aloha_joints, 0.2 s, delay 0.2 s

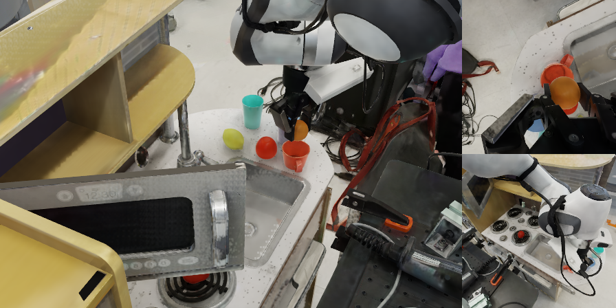R joints 8 63 -40 -98 57 139 -42, 546 -317 92, -1 0 -100, 34 94 -1, 41. Camera 212 517 816, 38 -65 -66, -86 -51 0
[0.140, 1.091, -0.701, -1.717, 1.003, 2.420, -0.737, 0.47]

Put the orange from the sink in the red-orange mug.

[0.131, 1.106, -0.700, -1.698, 1.016, 2.417, -0.744, 0.01]
